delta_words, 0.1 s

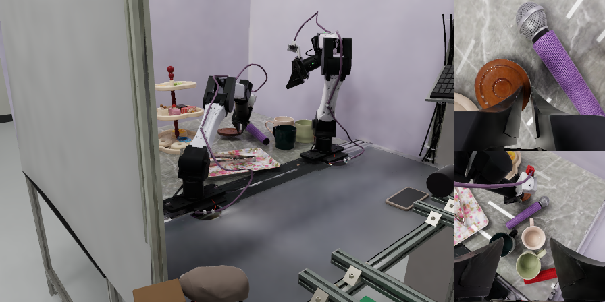R 267 326 1646, -85 47 25, 28 0 96, 87. L 64 539 1665, 8 74 67, 95 14 -26, 13. Camera 583, 0 36 93, 100 0 0

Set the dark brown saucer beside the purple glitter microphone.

R open 1 L left 7 down 7 away 4 tipaway 1 ccw 2 tipleft 1 close 13
